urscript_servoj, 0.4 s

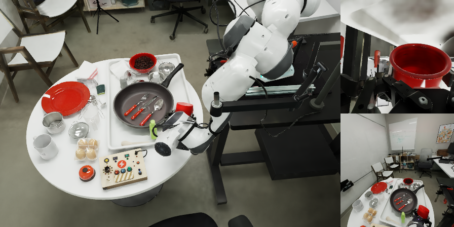R joints 63 78 -29 -95 4 107 147, 360 85 86, -38 -82 -43, 92 -40 -4, 83. Camera 513 874 1072, -7 -63 -78, -99 12 -1
servoj([1.0989, 1.3566, -0.5092, -1.6576, 0.0671, 1.8698, 2.5725])
rq_move(14)

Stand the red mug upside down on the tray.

servoj([1.0991, 1.4544, -0.5111, -1.5500, 0.0967, 1.8463, 2.6094])
rq_move(131)
